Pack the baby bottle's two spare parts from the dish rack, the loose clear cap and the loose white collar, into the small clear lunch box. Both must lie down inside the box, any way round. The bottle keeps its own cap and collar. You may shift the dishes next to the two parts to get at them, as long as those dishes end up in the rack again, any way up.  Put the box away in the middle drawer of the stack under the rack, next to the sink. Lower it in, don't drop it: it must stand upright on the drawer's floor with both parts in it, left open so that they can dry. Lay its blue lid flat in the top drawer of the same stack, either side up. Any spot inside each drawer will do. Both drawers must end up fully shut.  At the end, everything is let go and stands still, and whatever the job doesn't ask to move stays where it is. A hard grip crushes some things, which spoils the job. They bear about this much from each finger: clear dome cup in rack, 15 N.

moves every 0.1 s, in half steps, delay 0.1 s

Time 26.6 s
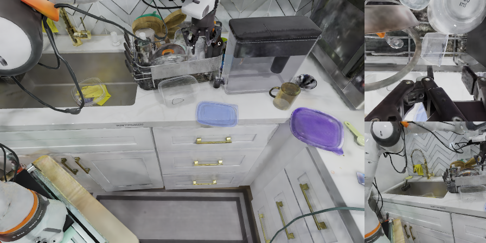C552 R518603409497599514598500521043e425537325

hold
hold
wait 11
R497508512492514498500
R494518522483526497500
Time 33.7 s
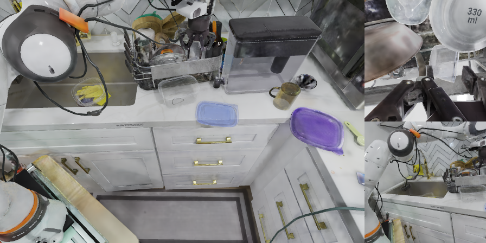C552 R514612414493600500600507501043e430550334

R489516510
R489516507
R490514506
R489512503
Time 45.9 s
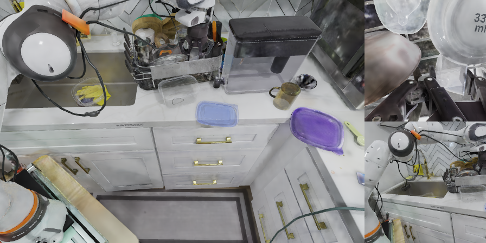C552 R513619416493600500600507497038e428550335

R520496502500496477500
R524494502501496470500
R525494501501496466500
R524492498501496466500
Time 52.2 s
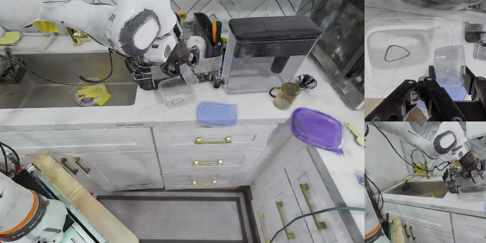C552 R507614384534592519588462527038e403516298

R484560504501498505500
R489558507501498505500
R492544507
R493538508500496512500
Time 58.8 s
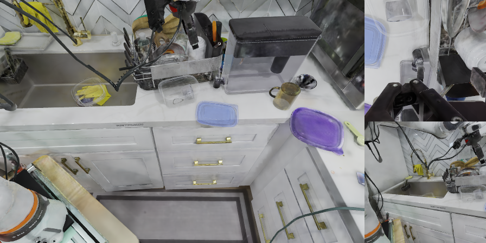C552 R512590406528594521475486596066e408520309

R523524580487462483500
R523524580488464484500
R525522577488466484500
R522518573490468485500
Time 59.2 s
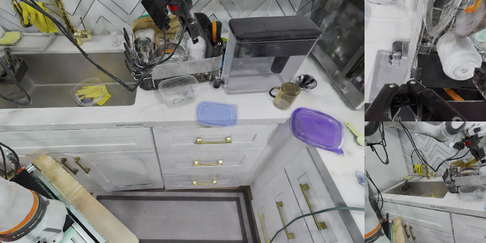C552 R511592417529593523455492589070e410523314

R524526565492474486518
R529530554493482489518
R530534543493486492515
R530532536495490493506
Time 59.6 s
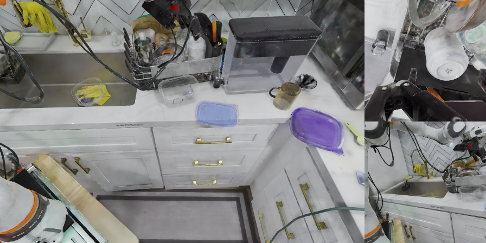C552 R511595424530592525445496583088e412526318

R528526531494492494500
R525524529496494495500
R523522528496494495500
R522522529496494495500
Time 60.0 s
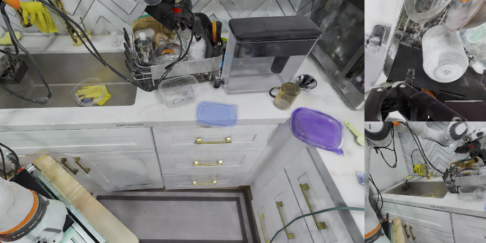C552 R512598427531592525442498581088e413528321

R522522529496494495500
R521518524498496496500
R520516521
R519512516
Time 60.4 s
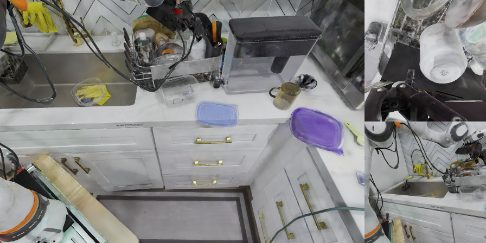C552 R513599429531592525440499580088e414529322

R517510515
R515510514
R515510514
R514510513
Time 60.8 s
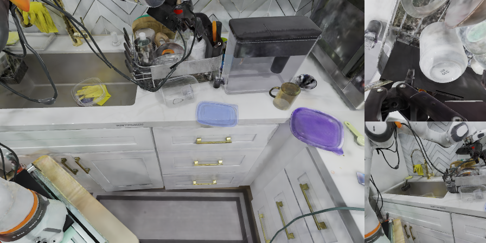C552 R513600429531592525440499580088e415530323

R511508509
R507504504
hold
R499498497
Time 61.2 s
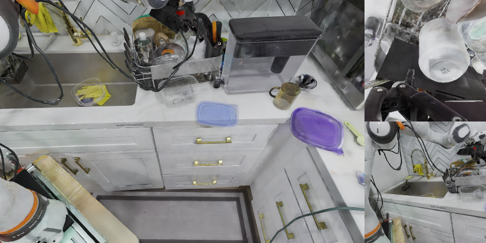C552 R515601431532591525440499580088e416532325

R498496496
R496498495
R497500494
R497500494
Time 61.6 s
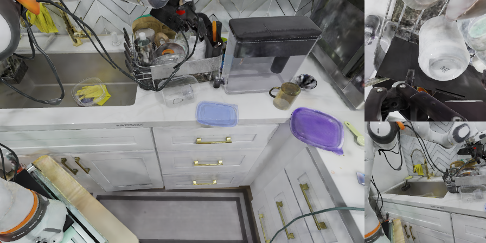C552 R515601431532591525440499580088e416532325

R497500494
R497500494
R496498495
R496498495
R498498496
R505514507
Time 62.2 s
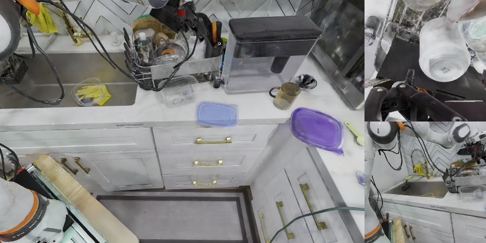C552 R515601431532592524440500580088e416532325

R513530517
R516546521
R521560524
R524562526
R528562528
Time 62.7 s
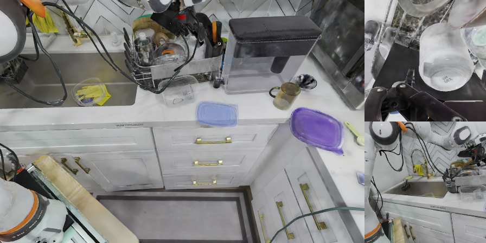C552 R516607431531592522440501580088e417534327

R524542526
R519526523
R515510522506500497460
R511502520506500497460
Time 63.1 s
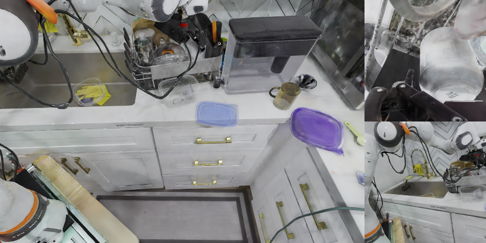C552 R517613432531592522440501580085e419536329

R512502519505500499460
R513504514504500498460
R513502514504500498460
R513502514504500498460
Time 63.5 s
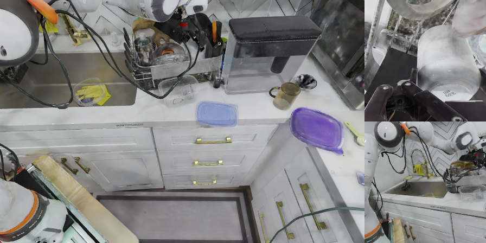C552 R517612433531592523439501579079e419536329

R514502513
R512502512
R513502510
R511502509
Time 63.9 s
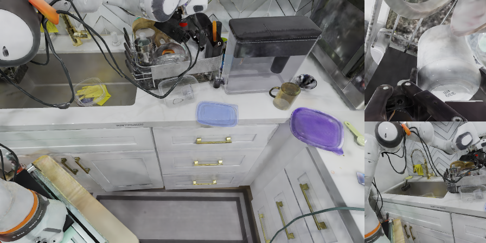C552 R517612434532592523439501579079e419537329

R510494506
R507484504
R511486485
R515486467
R518486450
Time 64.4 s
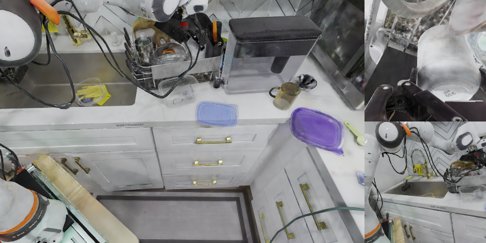C552 R517612434531592524439500579079e419537329

R521486436
R522486434
R523486425
R522486427
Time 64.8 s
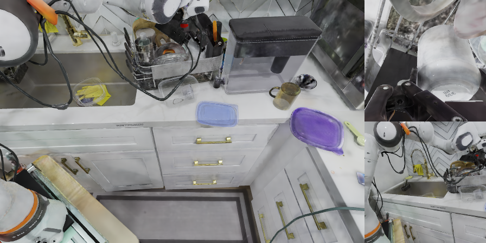C552 R518612432531592525439499579079e419535328

R521486429
R521488429
R520488430
R516494440
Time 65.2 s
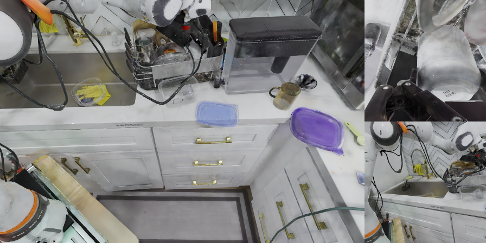C552 R519612428531592525439499579079e419534326

R514500448
R513502454
R514502457
R513502459
